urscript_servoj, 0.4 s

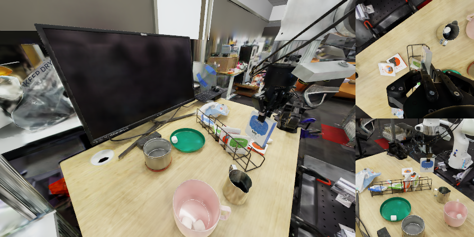R joints 12 -24 -3 -151 -2 127 40, 388 58 241, -1 -2 -100, 54 84 -2, 14. Camera 356 515 444, 58 -63 -51, -73 -68 1
servoj([0.2064, -0.4150, -0.0491, -2.6322, -0.0372, 2.2160, 0.7063])
rq_move(216)

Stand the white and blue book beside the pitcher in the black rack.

servoj([0.1935, -0.5045, -0.1182, -2.7204, -0.0619, 2.2269, 0.5303])
rq_move(254)
